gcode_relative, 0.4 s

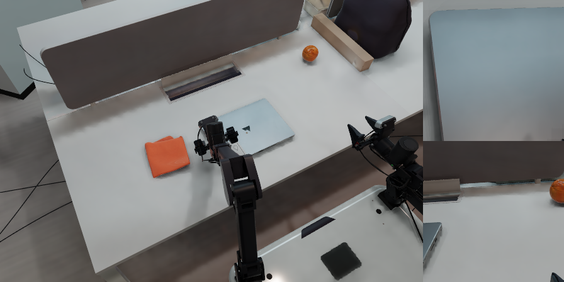R 245 -301 175, 100 1 -1, 0 -100 -7, 88. L 510 143 48, 67 -31 -68, -20 -95 24, 88. Camera -157 526 1115, 51 -28 -82, -47 -88 1

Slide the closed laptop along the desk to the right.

T2 G91 G1 X1.0 Y-5.3 Z-7.3 A0.9 B3.6 C-1.7 S88.2
